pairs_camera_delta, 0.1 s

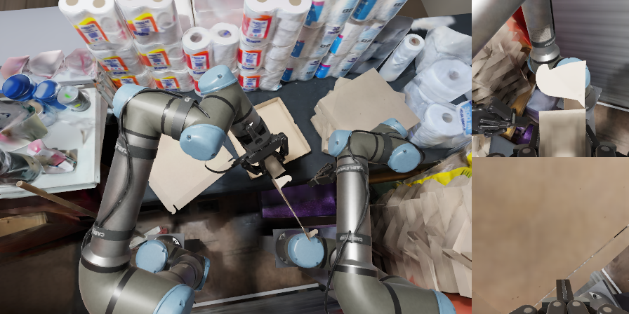R 265 93 903, -71 56 42, 29 -31 91, 0. L 110 36 710, 49 64 59, -82 56 7, 40. Camera 1205, 3 -29 -96

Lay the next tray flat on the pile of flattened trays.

R: position x=+25 y=+12 z=+81 rotation rx=+7.0 ry=+0.7 rz=-4.8 | L: position x=+0 y=+0 z=+0 grip=-40
